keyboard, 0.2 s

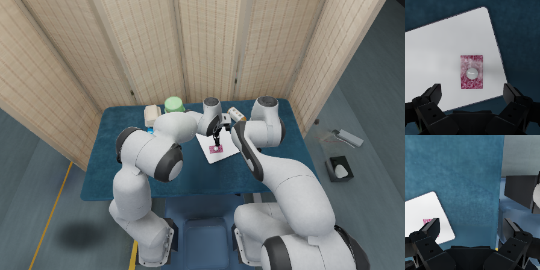R 216 872 480, 1 100 -2, 5 -2 -100, 85. L 55 1034 638, 10 99 0, 11 -1 -99, 85. Camera 1169, -2 84 54, 100 3 0

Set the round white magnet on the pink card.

L> f1 w1 x1
